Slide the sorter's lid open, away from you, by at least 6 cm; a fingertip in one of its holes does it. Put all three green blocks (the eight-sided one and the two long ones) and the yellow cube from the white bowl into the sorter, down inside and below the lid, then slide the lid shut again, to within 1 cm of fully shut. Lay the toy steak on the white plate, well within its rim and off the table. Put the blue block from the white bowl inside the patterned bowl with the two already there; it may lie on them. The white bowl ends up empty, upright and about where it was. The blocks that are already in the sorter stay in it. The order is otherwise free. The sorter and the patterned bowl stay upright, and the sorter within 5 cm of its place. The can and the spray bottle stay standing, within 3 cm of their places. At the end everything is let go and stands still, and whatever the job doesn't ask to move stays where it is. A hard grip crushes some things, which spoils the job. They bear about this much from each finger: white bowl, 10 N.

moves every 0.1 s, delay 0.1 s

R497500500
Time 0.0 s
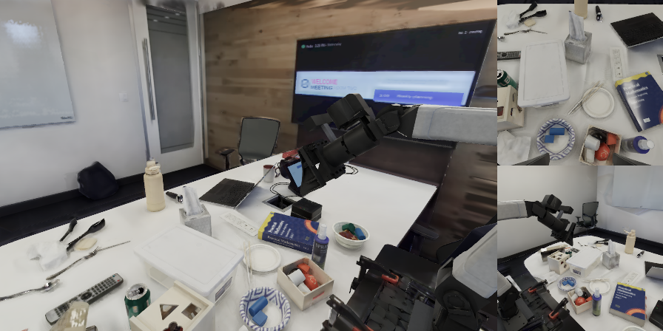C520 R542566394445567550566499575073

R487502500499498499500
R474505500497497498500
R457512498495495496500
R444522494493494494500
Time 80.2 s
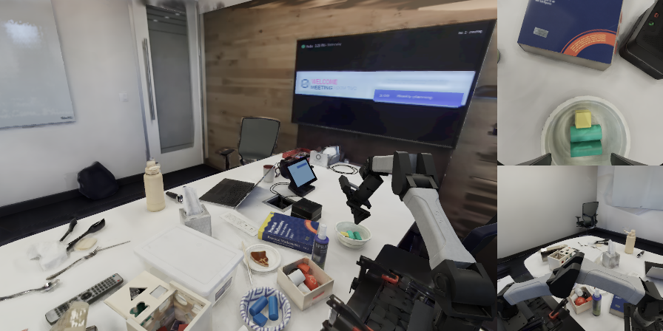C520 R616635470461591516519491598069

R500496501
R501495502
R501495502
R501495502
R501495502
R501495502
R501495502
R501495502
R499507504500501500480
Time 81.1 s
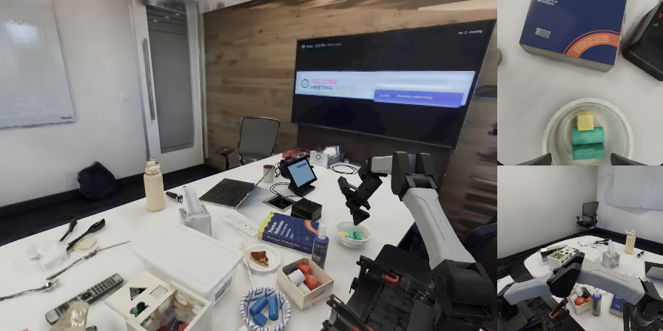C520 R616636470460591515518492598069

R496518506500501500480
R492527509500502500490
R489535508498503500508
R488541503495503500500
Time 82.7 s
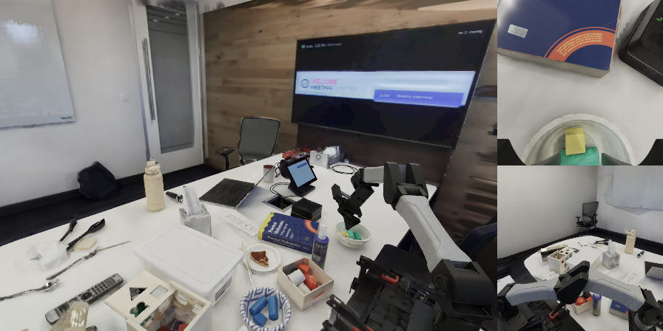C520 R612647476460590519521489597047

R500523493495501499500
R499523493495501499500
R499523493496501499500
R500520491495501499500
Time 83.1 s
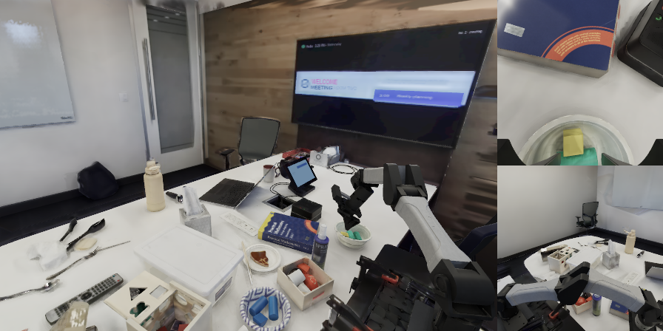C520 R612649476461590519521489597047

R500513494497501499500
R501507496
R501502498
hold
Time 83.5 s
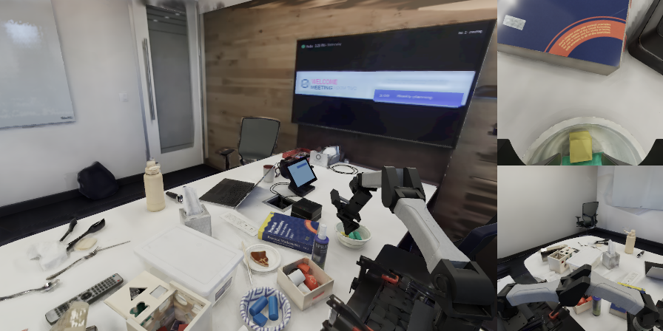C520 R612653474461591516522492597047

hold
hold
hold
R500497501
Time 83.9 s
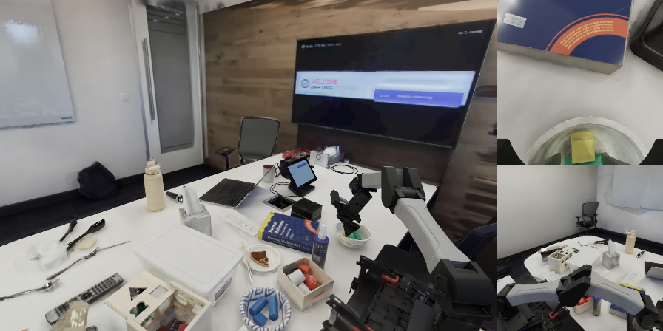C520 R612654474462591516522493597047

R500496502
R500496502
R500496502
R500497502
R500499502
R500505503
R501510503
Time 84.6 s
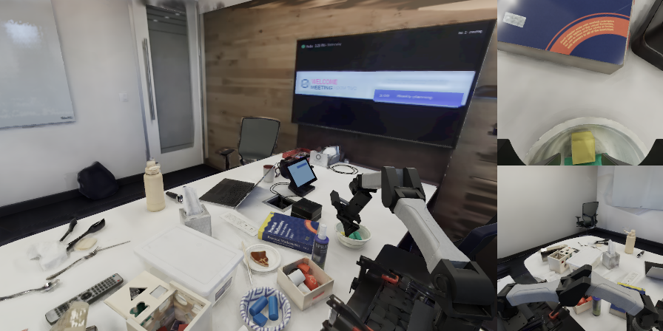C520 R612654474462591516522492597047

R501511503
R501515502501500499500
R501516503
R500517500
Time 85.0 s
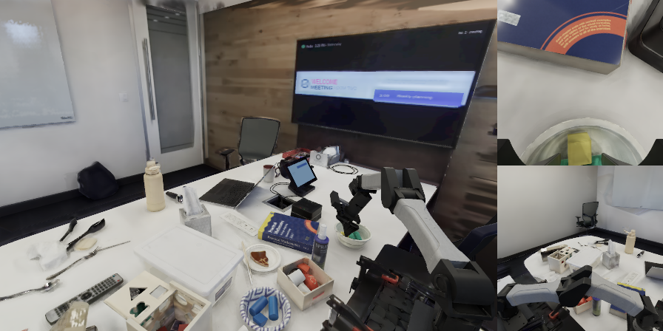C520 R612655475462591518522490597047

R500519496
R500521496
R499520498
R500514501
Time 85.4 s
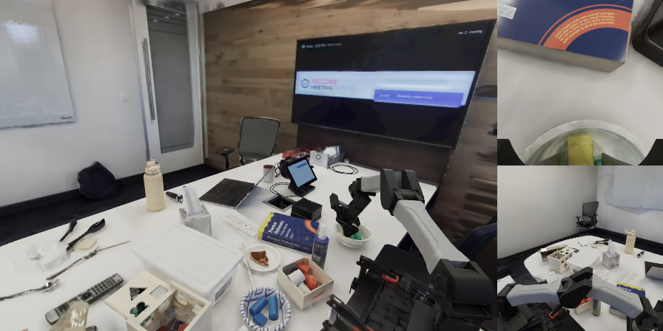C520 R612659475462591517522491597047

R500510502
R500508502
R500507502
R500506502
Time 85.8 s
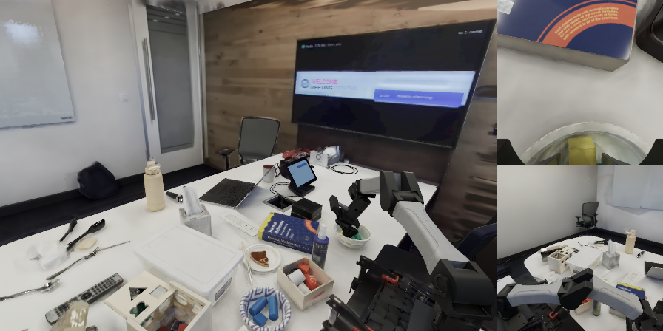C520 R612660474462591517522491597047

R500506502
R500506501
R500504500
hold
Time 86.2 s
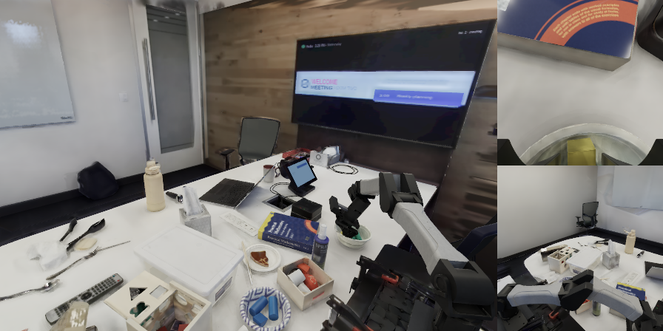C520 R612662475462591517522491597047

hold
R500498502
R499499501
hold
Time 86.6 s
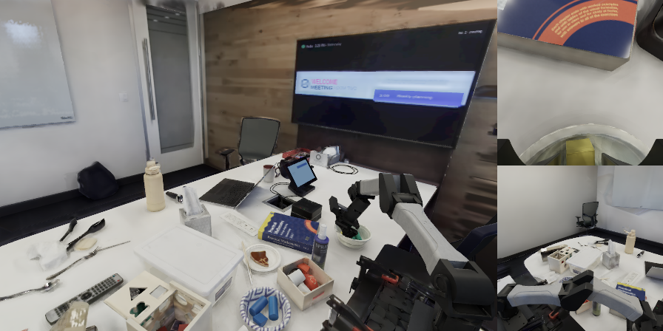C520 R612662475462591517522490597047

R499501498
R500501498
R500501498
R500501498
R501501498
R500501498500500500460
R500501498500500500460
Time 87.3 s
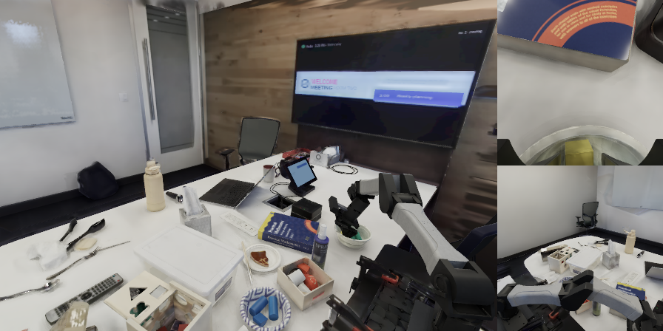C520 R612661476462591518521490597040

R500501498500500500468
R501500498500500500474
R501494501501500500474
R501488504502500500474
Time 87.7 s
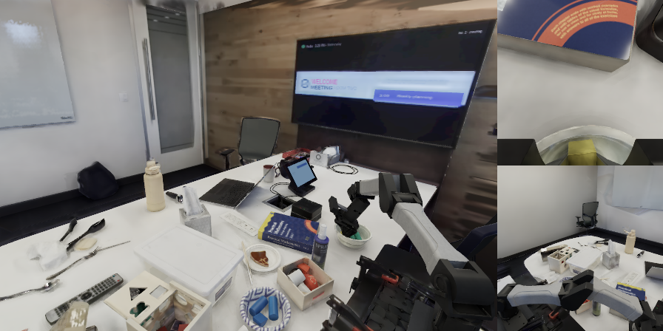C520 R612662475462591518522490597027

R500477506503500500490
R500467507504500501490
R498453506503500502490
R497441508504500502490
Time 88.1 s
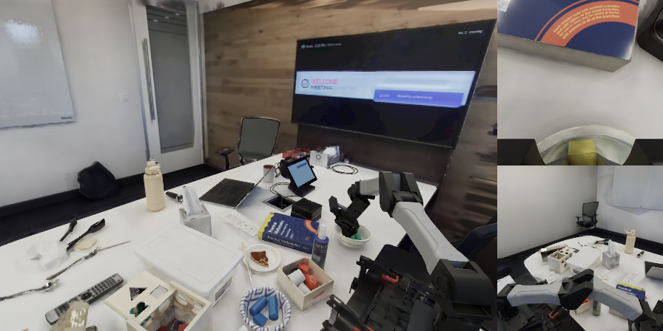C520 R612661474462591516522491597027

R498427511506500502490
R498418514508500502490
R498417513509500502490
R498420513510500502490
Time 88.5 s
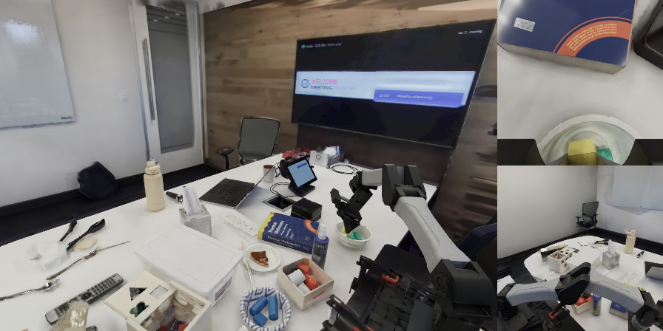C520 R612649472462592514522495597027

R498421512511500502490
R498421509510500502490
R498437507509500502490
R498453508508500502490
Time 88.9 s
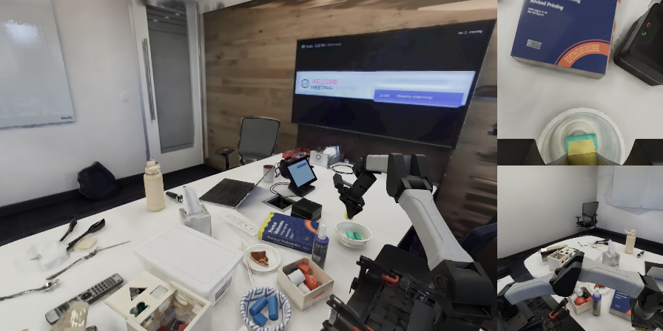C520 R612632473462591518522490597027

R498466508506500502490
R498474506505500502490
R498474507505500502490
R498475509506500502490
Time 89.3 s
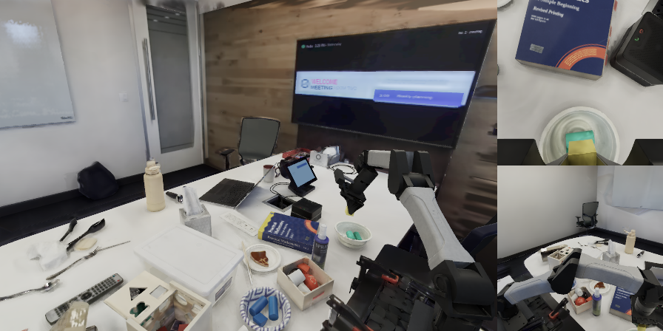C520 R612628473462591519522489597027

R498474509506500502490
R499475508506500501490
R500478507505500501490
R500482505504500500490
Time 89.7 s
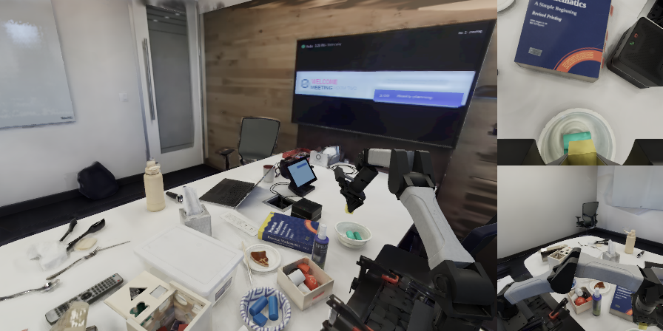C520 R611625474461590521522487597027

R500491503
hold
R501505499
R501505498
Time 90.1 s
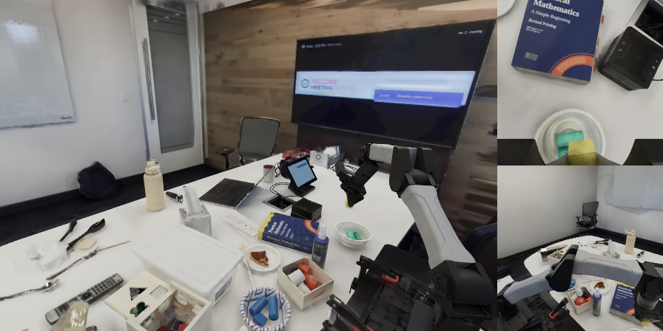C520 R611621476461589524522483596027

R501505498
R501505498
R500505498
R500505498
R500505498
R501505498
R501505498
R498505498
R489505498498501499490
R477503499497501499490
R460501499497501497490
R444501498497502496490
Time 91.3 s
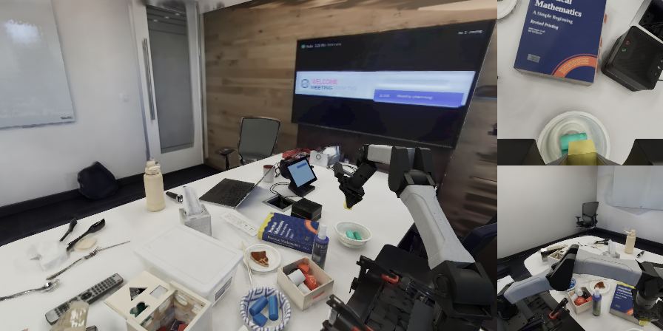C520 R608622475461589522523486596027

R432501496496503495490
R424501491496505495490
R419500487497507494490
R413500482498509493490
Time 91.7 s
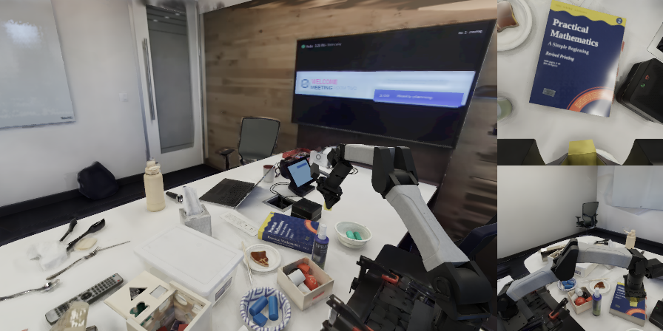C520 R584623472465592518521489597027

R407499474499511493490
R402498467500512493490
R400497459502513494490
R400496451504514496490
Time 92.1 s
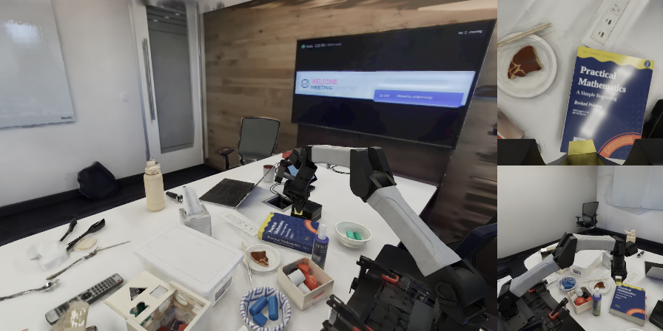C520 R550622461472594517523489597027

R402500442504515497490
R406500433505516498490
R410499426506517500490
R413497422508517503490
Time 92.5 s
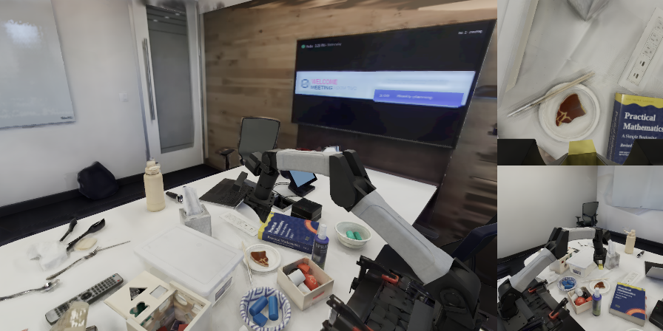C520 R515621439476594523528485595027

R420497418508517505490
R427496415508517507490
R435495415507516509490
R442494418507515511490
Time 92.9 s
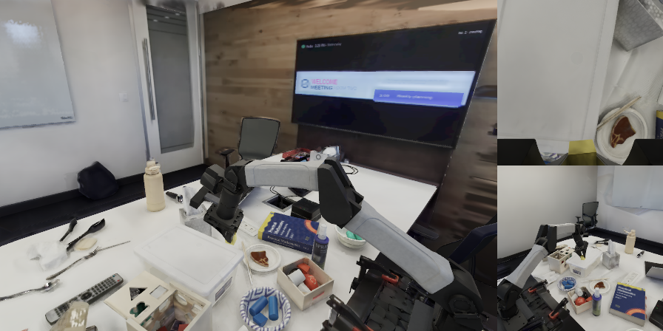C520 R487620408475592531537479591027

R450496421506514512490
R458497426505513512490
R466497432504512512490
R473497441504511511490
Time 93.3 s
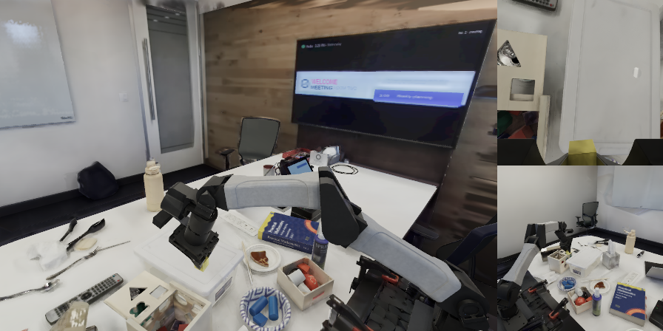C520 R471618378468587538545479587027

R480498453503510509490
R487499466502509507490
R490499481502507506490
R493500494502505504490
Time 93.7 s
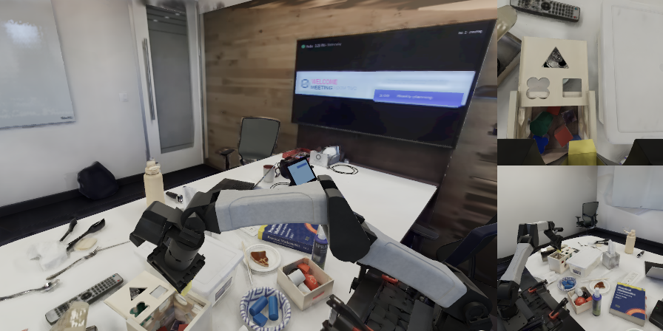C520 R465617360463583541552482584027

R495500502502504503490
R496501504502503501490
R497501504
R496502503
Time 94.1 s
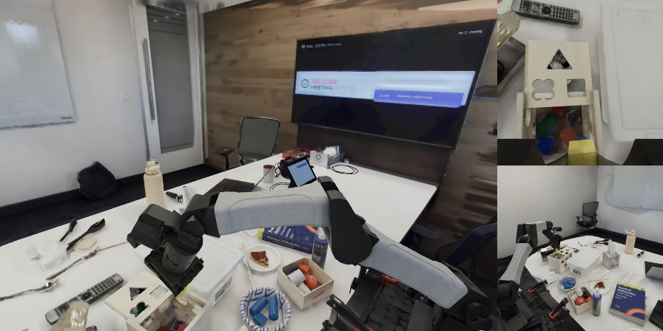C520 R464615359462582543554482582027

R498507503
R498508502
R500509502
R501508501
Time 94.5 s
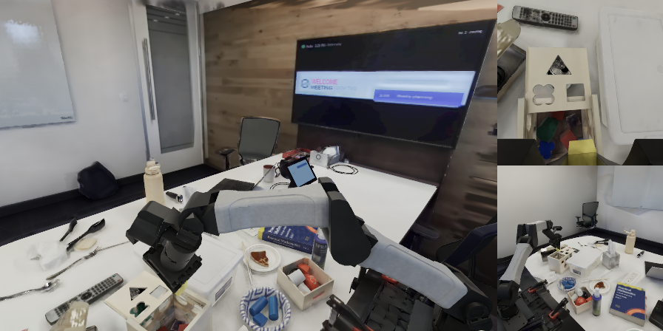C520 R463615360462581544555482581027

R501505500
hold
hold
R500498500
